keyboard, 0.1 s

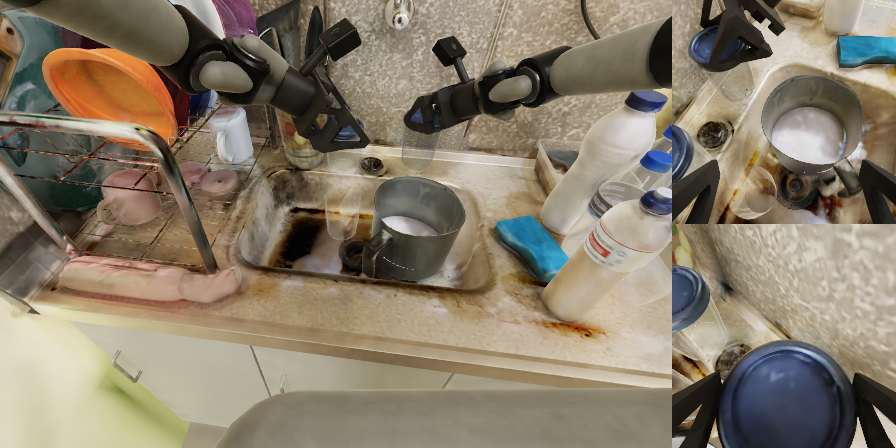R 182 319 622, -48 58 66, 81 0 59, 84. L 28 259 467, 78 57 26, 28 4 -96, 89. Base. Camera 462, 1 72 70, 100 -1 0

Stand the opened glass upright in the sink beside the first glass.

R> a1 r5 w1 i1 x16
